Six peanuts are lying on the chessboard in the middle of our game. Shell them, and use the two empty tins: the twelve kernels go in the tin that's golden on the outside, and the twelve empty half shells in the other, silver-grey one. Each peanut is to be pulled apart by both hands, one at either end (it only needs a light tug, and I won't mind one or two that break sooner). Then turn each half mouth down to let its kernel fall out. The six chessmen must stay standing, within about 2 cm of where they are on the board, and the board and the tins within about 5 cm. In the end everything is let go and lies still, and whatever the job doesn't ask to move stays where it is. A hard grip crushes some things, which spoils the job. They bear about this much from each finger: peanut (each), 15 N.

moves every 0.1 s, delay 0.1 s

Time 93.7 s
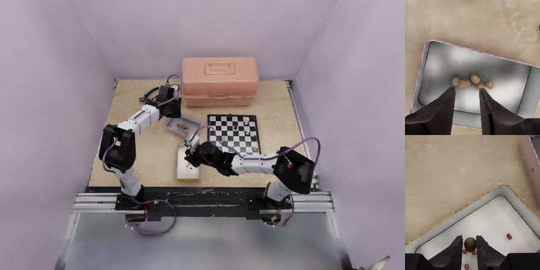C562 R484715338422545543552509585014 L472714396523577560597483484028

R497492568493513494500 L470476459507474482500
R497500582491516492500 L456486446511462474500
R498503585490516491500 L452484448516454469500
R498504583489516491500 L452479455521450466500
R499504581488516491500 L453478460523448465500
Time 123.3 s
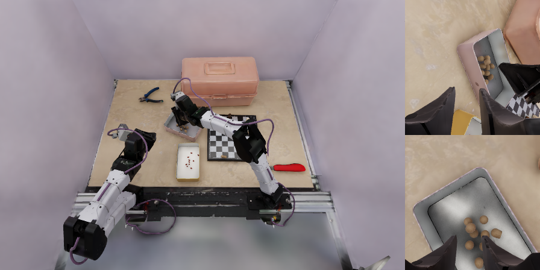C562 R475721391452569554580509560027 L444709360494549587556429544028

R546477458492482483500
R560483446489476477508
R570491435486472472508
R578500426483469467506
R582507421481468465500
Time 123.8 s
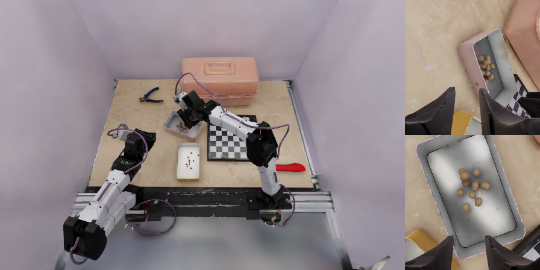C562 R491712377459583537564498576035 L444709360494549587556429544028

R584514419480467464500
R585518419480467464500
R579521425481469466500
R573523432482472469500
R556523446487478476500
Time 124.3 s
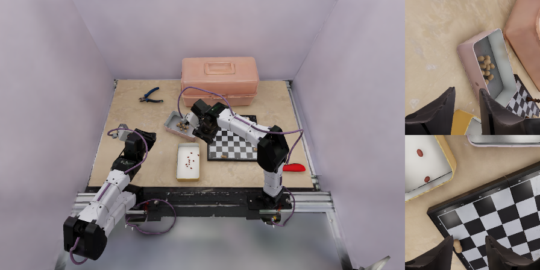C562 R520720352489599506531498595035 L444709360494549587556429544028

R543523459490482482500
R529518474494489489500
R519513484497493493500
R513507489499495496500
R509503491500496497500
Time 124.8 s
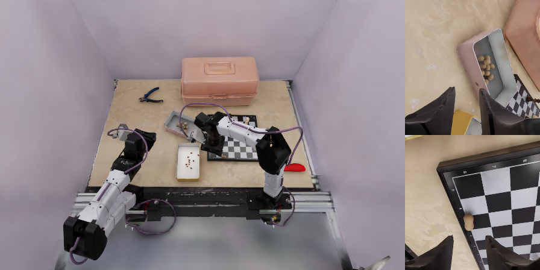C562 R526726346499600499521501598035 L444709360494549587556429544028

R509501491500497497500
R509500490499497497500
R510500490499498497500
R510500489499498497500
R509499490499498497500
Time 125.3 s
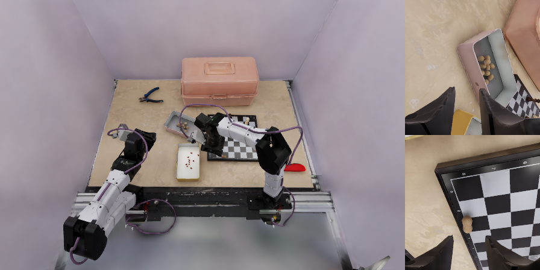C562 R527727346500600499520501598035 L444709360494549587556429544028

R505497494
R503497497
R503499498
R503501498
R503501498
